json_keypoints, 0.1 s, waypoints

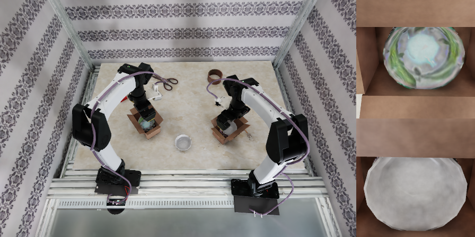R 274 -193 121, -1 -1 -100, 69 -72 0, 91. L 277 215 160, -1 2 -100, -75 -66 0, 92. Camera -193 -7 925, 50 6 -87, 9 -100 -2
{"right": {"points": [274.3, -191.9, 241.3, 235.2, -152.6, 121.2, 312.0, -233.4, 121.5]}, "left": {"points": [277.6, 213.0, 280.5, 234.4, 178.0, 160.2, 319.0, 251.7, 160.8]}}

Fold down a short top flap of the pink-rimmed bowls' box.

{"right": {"points": [275.4, -190.6, 282.2, 235.8, -151.0, 162.0, 313.7, -232.8, 162.5]}, "left": {"points": [278.8, 212.4, 280.5, 233.9, 177.4, 160.7, 319.3, 251.5, 160.4]}}
